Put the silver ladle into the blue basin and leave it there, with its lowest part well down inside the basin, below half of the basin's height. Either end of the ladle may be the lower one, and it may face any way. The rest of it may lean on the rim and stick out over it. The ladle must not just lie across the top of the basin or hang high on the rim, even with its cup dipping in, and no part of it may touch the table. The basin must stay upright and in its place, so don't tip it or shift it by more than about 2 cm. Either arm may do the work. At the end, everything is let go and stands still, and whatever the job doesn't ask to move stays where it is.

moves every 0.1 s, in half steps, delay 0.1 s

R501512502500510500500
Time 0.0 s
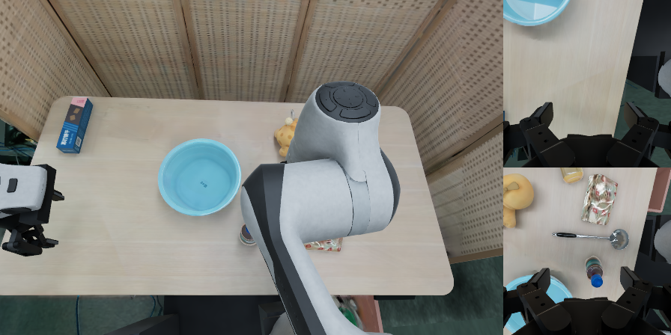C567 R531644295502600499514499401085e547559179 L407644278503600499514499401085e423559161

R503524505501520497500
R506540506500528496500
R505546509500536496500
R505548509500538496500
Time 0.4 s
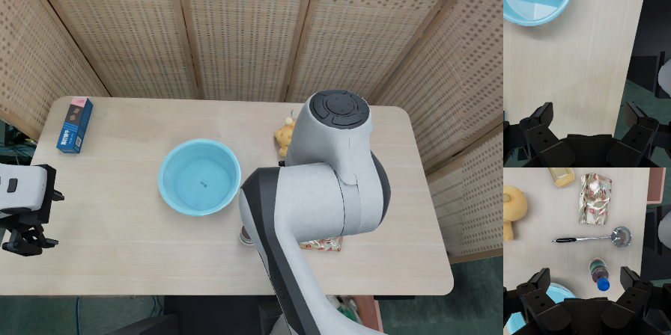C567 R532650295504600499497499400085e545558181 L407644278503600499514499401085e423559161

R505546509500536496500
R504546507500536496500
R505546509500538496500
R504548507500538496500
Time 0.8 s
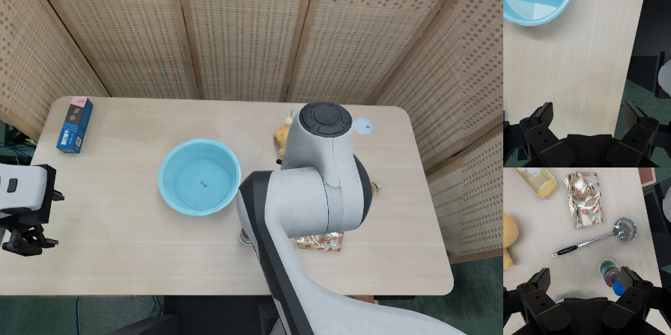C567 R533659297506600497468499405085e541555187 L407644278503600499514499401085e423559161

R501548506498536497500
R503548505498536497500
R503546505497538495500
R503548505497538495500
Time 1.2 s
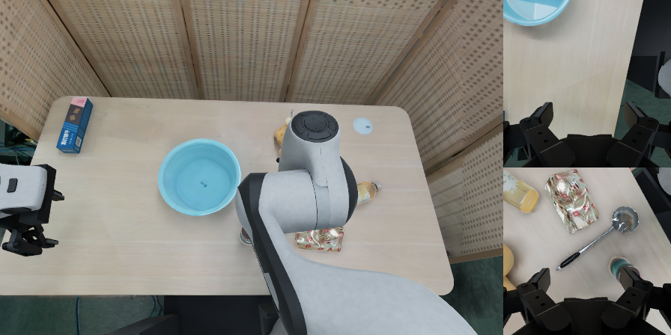C567 R534669298508599493443499418085e538553195 L407644278503600499514499401085e423559161

R500548504498536497500
R500548504498536497500
R501548502496536497500
R501548502496538497500
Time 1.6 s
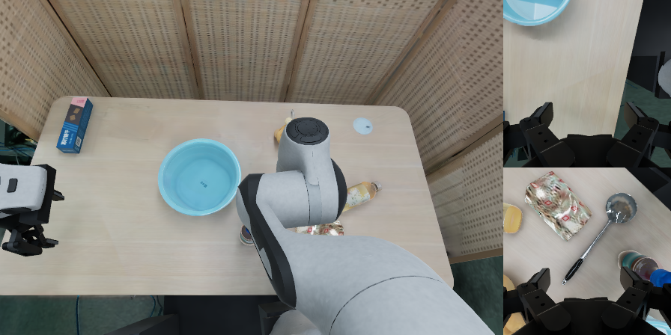C567 R534679298508599489422500437085e536551206 L407644278503600499514499401085e423559161

R500546504496538497500
R499546503496536497500
R497548502496536497500
R501528502497520499500
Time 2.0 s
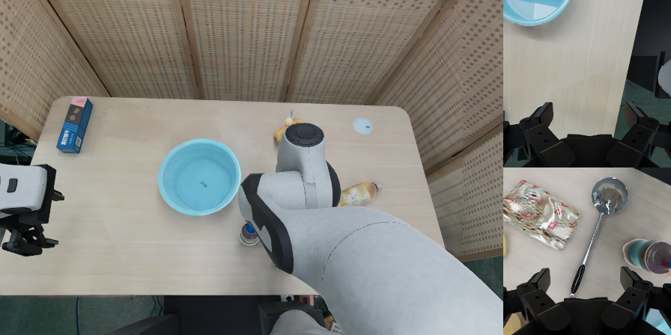C567 R534689298506599484407500462085e537551217 L407644278503600499514499401085e423559161

R501524502497518499500
R501522502499524498500
R496532497497522499500
R497520502498512501500
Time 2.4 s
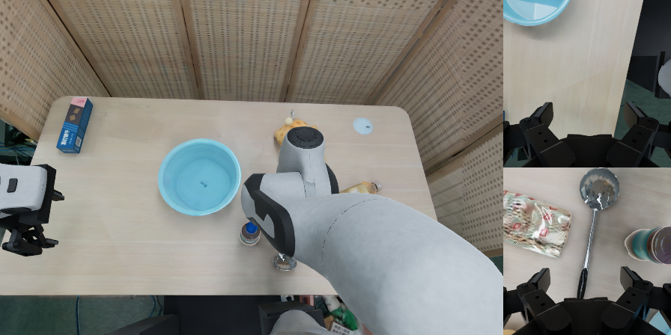C567 R534695298504598482402500478085e538551223 L407644278503600499514499401085e423559161

R498512501498510501500
R500510500500512500500
R498518497497512499500
R497518499497510499500
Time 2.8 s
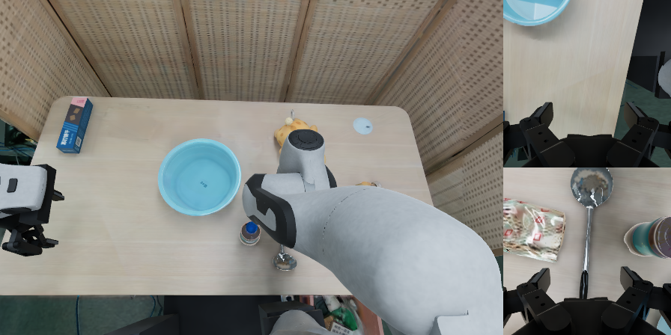C567 R534698298502598481401500487085e539552227 L407644278503600499514499401085e423559161

R498516501497510499500
R501514502500512500500
R503512501500508500500
R500506500
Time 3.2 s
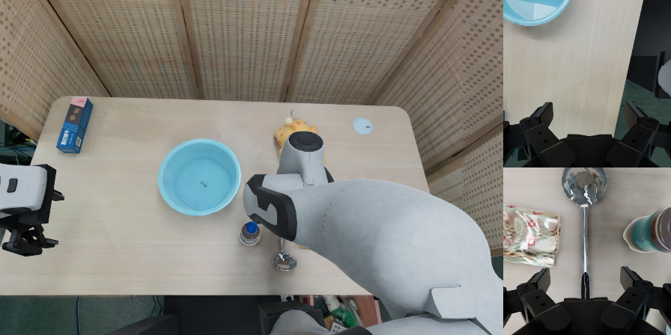C567 R534701297501598479400500494085e539553231 L407644278503600499514499401085e423559161

hold
hold
hold
hold
R499528494500500500460
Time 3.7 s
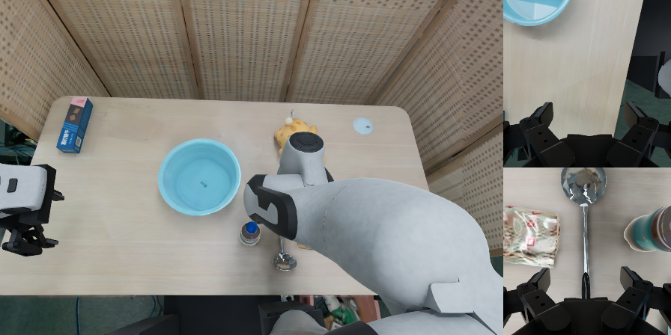C567 R534701298501598479400500495085e540553232 L407644278503600499514499401085e423559161

R499548489500500500460
R500556488500500500462
R503528498500500500471
R505516502501500497480
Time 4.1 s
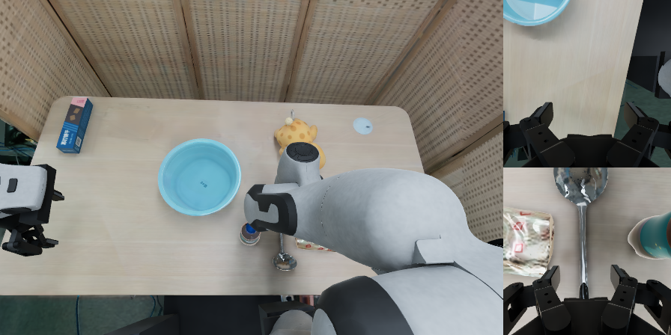C567 R533710295500598479400499495057e541555239 L407644278503600499514499401085e423559161

R503520498501500497490
R501528493
R500524496
R502514499
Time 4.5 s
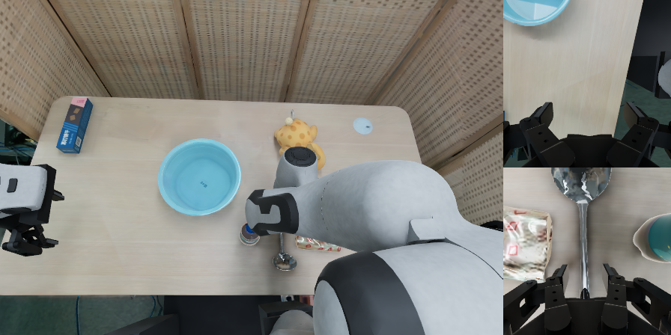C567 R534714295501598479400500496042e542556244 L407644278503600499514499401085e423559161

R502512499
R503516498
R503516496
R501514497
